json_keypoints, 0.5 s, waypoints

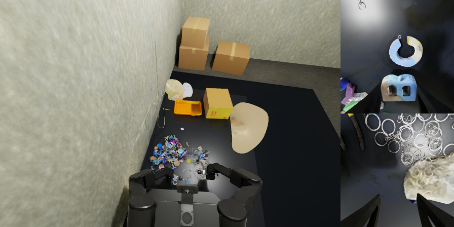R 346 -254 108, -1 -9 -100, 100 -1 -1, 53. L 315 82 34, -1 -4 -100, -99 13 0, 46. Camera -53 69 1472, 62 3 -79, 5 -100 0
{"right": {"points": [347.1, -243.3, 227.1, 309.4, -253.4, 107.9, 382.4, -253.8, 107.2]}, "left": {"points": [315.4, 86.2, 154.1, 282.0, 85.9, 34.3, 347.2, 77.1, 34.2]}}

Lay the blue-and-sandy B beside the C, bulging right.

{"right": {"points": [347.2, -243.3, 227.1, 309.3, -253.4, 107.9, 382.5, -253.7, 107.1]}, "left": {"points": [314.1, 91.6, 154.8, 286.6, 94.9, 34.8, 341.3, 88.3, 34.8]}}
